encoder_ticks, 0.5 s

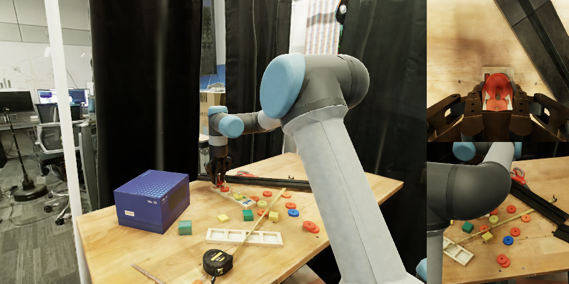R joints -204 -56 77 -111 -90 -18, 703 -160 50, 1 0 -100, -9 -100 0, 33. Camera 52 474 444, 71 -66 -25, -69 -73 -3
-269,1410,2921,781,1025,1839,33

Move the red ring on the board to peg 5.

-267,1421,2925,772,1021,1841,51
